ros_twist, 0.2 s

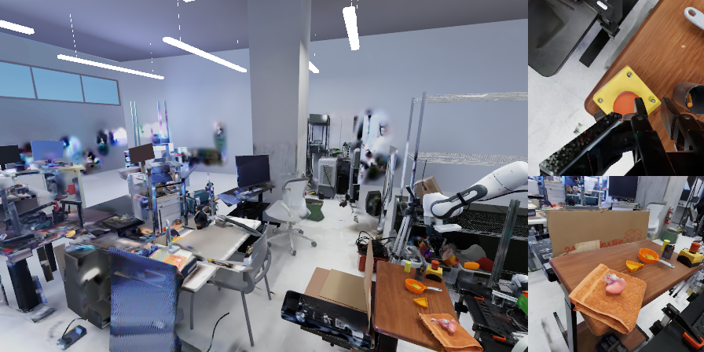R 484 -186 156, -16 17 -97, 76 65 -1, 20. Camera 747 1379 888, 46 -86 -22, -88 -47 0

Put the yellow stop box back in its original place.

twist: {linear: {x: -0.019, y: -0.030, z: 0.016}, angular: {x: -0.05, y: -0.05, z: -0.04}}
gripper: {position: 0.020}
